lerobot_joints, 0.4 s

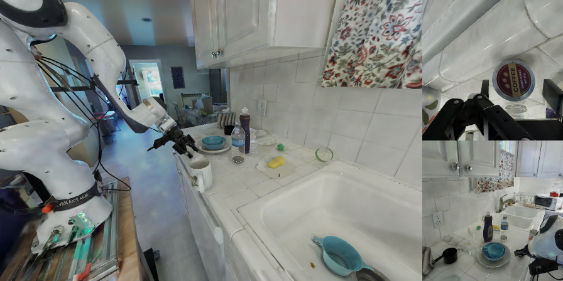R joints -26 -3 39 -152 -78 143 134, 461 7 40, 42 -54 -73, 78 62 -1, 65. Camera 217 -603 376, 46 80 -38, 85 -52 -7
{"j1.pos": -26.4, "j2.pos": -2.7, "j3.pos": 39.4, "j4.pos": -152.1, "j5.pos": -78.2, "j6.pos": 142.9, "j7.pos": 134.0, "grip.pos": 74}

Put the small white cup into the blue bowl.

{"j1.pos": -27.3, "j2.pos": 1.0, "j3.pos": 39.0, "j4.pos": -151.0, "j5.pos": -82.3, "j6.pos": 142.2, "j7.pos": 137.7, "grip.pos": 73}
